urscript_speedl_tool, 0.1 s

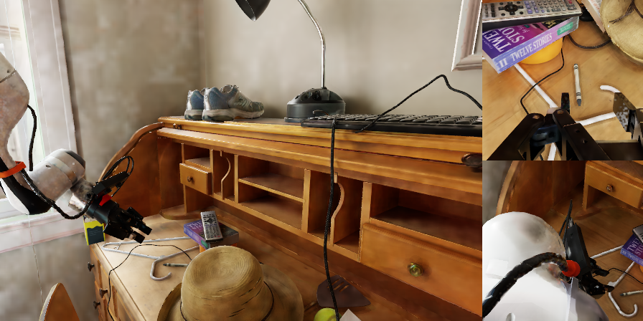R -285 371 750, 83 55 -5, -6 0 -100, 45. Camera 469, 0 20 98, 100 1 0

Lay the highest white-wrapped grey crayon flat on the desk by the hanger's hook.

speedl(in_tool([0.001, -0.003, 0.002, 0.00, 0.00, 0.00]), a=5)
rq_move(119)
